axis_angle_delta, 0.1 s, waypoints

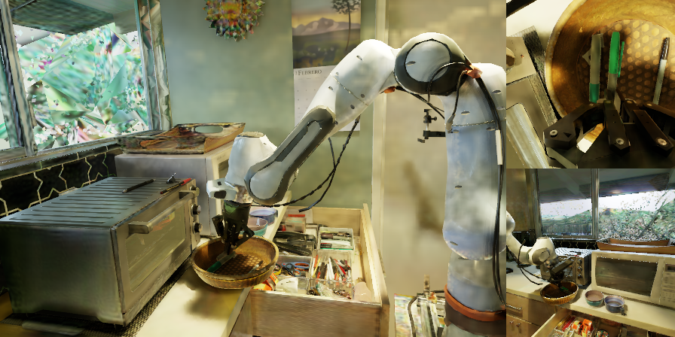R 595 -33 309, 27 -3 -96, -95 16 -27, 10. Camera 190 756 741, 36 -90 -22, -93 -36 -5

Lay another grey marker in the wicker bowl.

position: 0.4 0.1 -1.7; rotation: -0.96 0.27 0.10 0.6; gripper: 0.0
